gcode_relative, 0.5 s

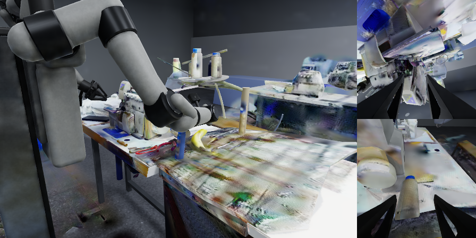R 523 6 85, 14 91 -39, 99 -13 4, 66. L 300 404 167, 79 -22 -57, 44 85 29, 39. Camera -171 -732 388, 63 73 -28, 76 -65 0

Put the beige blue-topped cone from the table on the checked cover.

T1 G91 G1 X-11.0 Y2.4 Z3.0 A-3.4 B1.0 C-0.2 S65.1
T2 G91 G1 X0.0 Y0.0 Z0.0 A0.0 B0.0 C0.0 S40.0
